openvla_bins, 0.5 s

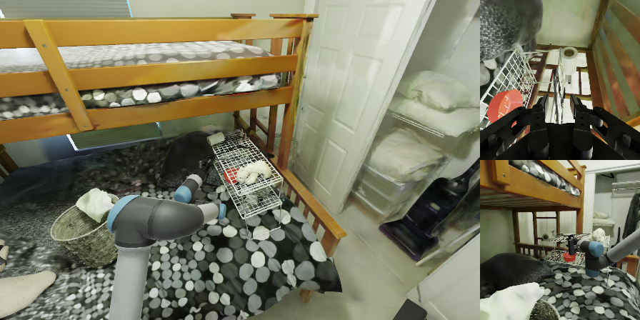R -179 24 1143, 29 -50 81, -4 -86 -51, 35. Camera 1075, 0 -80 -60

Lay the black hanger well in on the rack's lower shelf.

140 113 159 128 128 128 106
